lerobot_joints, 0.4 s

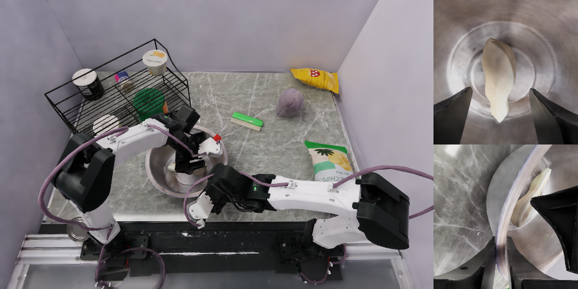R joints 66 81 44 -13 -2 -71, 169 12 101, 24 61 -76, 59 53 61, 15. L joints -35 102 69 -43 21 53, 271 74 71, -2 -43 -90, -100 2 1, 73. Camera -123 8 861, 51 -2 -86, -1 -100 2
{"right_j1.pos": 65.6, "right_j2.pos": 81.0, "right_j3.pos": 43.5, "right_j4.pos": -12.7, "right_j5.pos": -1.7, "right_j6.pos": -70.5, "right_grip.pos": 17, "left_j1.pos": -35.5, "left_j2.pos": 102.0, "left_j3.pos": 69.4, "left_j4.pos": -43.1, "left_j5.pos": 21.1, "left_j6.pos": 52.7, "left_grip.pos": 85}

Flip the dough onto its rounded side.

{"right_j1.pos": 65.6, "right_j2.pos": 81.0, "right_j3.pos": 43.5, "right_j4.pos": -12.7, "right_j5.pos": -1.7, "right_j6.pos": -70.5, "right_grip.pos": 8, "left_j1.pos": -35.2, "left_j2.pos": 106.2, "left_j3.pos": 64.7, "left_j4.pos": -34.3, "left_j5.pos": 21.4, "left_j6.pos": 53.5, "left_grip.pos": 77}
